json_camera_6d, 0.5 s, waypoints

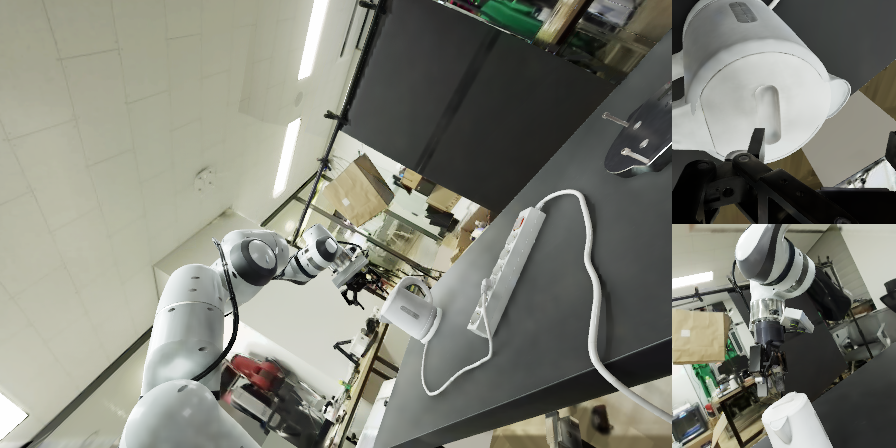R 135 275 1176, 65 75 12, -75 66 -2, 88. Camera 315, -86 -48 13
{"arm": {"position": [0.135, 0.275, 1.176], "rotation": [0.097, 0.074, -0.992, -0.752, 0.659, -0.024], "gripper": 0.088}}

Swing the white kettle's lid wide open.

{"arm": {"position": [0.128, 0.278, 1.174], "rotation": [0.099, 0.029, -0.995, -0.746, 0.664, -0.055], "gripper": 0.088}}
